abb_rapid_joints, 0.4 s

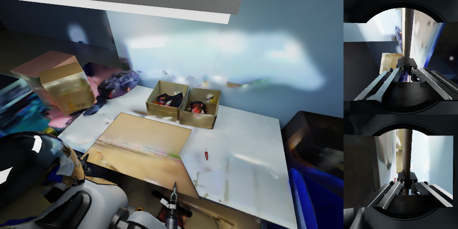R joints -74 33 -37 96 -31 -34 67, 320 -226 69, 97 22 3, -4 1 100, 8. L joints 112 -59 -30 -94 52 11 -51, 285 448 70, 97 24 3, 3 1 -100, 8. Camera 11 -313 1091, 63 23 -74, 35 -94 0
T_ROB_R: MoveAbsJ [-73.8,32.6,-37.1,96.3,-30.6,-33.6,66.8], vmax, fine, tool0;
T_ROB_R: g_MoveTo 8.2;
T_ROB_L: MoveAbsJ [111.9,-59.0,-30.0,-93.9,52.3,10.7,-50.9], vmax, fine, tool0;
T_ROB_L: g_MoveTo 8.1;

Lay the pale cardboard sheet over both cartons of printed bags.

T_ROB_R: MoveAbsJ [-79.2,20.2,-27.1,111.0,-29.1,-33.5,62.7], vmax, fine, tool0;
T_ROB_R: g_MoveTo 0.0;
T_ROB_L: MoveAbsJ [118.1,-56.9,-34.0,-111.8,51.8,17.8,-42.2], vmax, fine, tool0;
T_ROB_L: g_MoveTo 0.0;
